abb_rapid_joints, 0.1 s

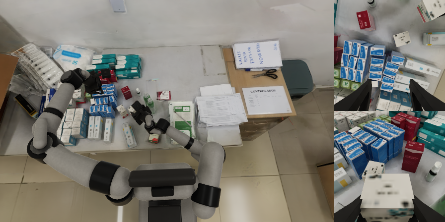R joints -7 17 -53 -119 19 39 14, 416 172 156, 62 67 -41, 74 -67 0, 44. L joints -80 63 -69 -84 22 23 -74, 475 326 298, 8 -25 -97, -95 -30 0, 47. Camera -41 -17 1161, 40 0 -91, -2 -100 -1
T_ROB_R: MoveAbsJ [-7.1,16.5,-53.4,-119.0,18.5,38.9,14.2], vmax, fine, tool0;
T_ROB_R: g_MoveTo 43.8;
T_ROB_L: MoveAbsJ [-79.6,63.4,-68.6,-83.8,22.1,23.0,-73.7], vmax, fine, tool0;
T_ROB_L: g_MoveTo 47.2;

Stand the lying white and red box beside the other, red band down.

T_ROB_R: MoveAbsJ [-1.4,8.4,-50.5,-110.4,8.9,32.7,12.6], vmax, fine, tool0;
T_ROB_R: g_MoveTo 39.9;
T_ROB_L: g_MoveTo 48.6;
